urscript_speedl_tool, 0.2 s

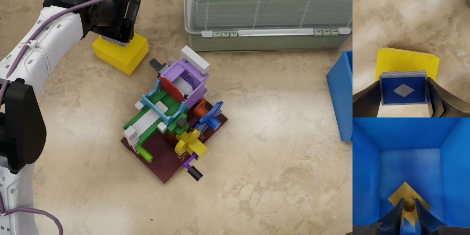R 439 779 351, -2 62 79, 100 1 2, 15. L -150 752 535, 23 80 55, 92 0 -39, 64. Camera 849, -1 93 38, 100 1 0

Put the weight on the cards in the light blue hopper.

speedl(in_tool([-0.002, 0.000, -0.001, 0.00, 0.00, 0.00]), a=5) # right
rq_move(255) # right
speedl(in_tool([0.000, 0.000, 0.000, 0.00, 0.00, 0.00]), a=5) # left
rq_move(190) # left
